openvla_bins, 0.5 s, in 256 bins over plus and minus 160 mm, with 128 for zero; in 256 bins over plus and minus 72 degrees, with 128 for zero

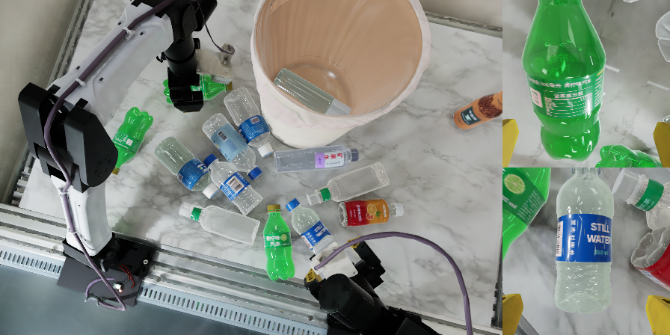R 165 184 650, -14 -31 94, 77 -63 -10, 84. L -138 -183 722, -4 24 97, 12 96 -24, 89. Camera 759, 0 -16 -99

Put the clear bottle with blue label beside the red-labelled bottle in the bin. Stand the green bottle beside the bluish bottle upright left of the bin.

130 126 165 128 127 128 230 127 136 167 128 128 128 247
